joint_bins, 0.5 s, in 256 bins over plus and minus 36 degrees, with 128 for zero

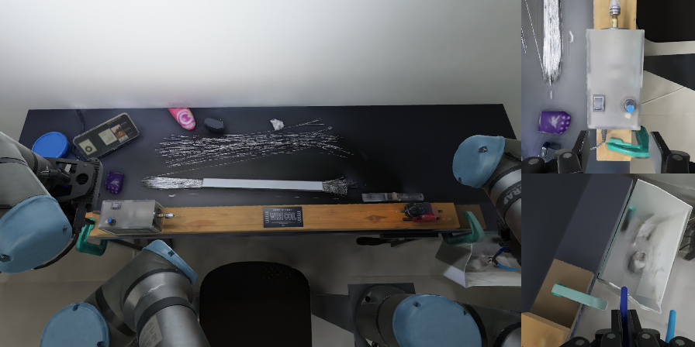R joints -101 -76 -133 -228 287 -124, 149 -554 127, 14 -36 -92, -94 -35 0, 9. L joints -48 -46 -138 -84 90 132, 237 342 189, 1 1 -100, -100 0 -1, 54. Camera 75 -2 775, 37 -2 -93, -2 -100 1

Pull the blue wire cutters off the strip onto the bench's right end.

191 43 166 185 189 97 1 128 128 128 128 128 128 158
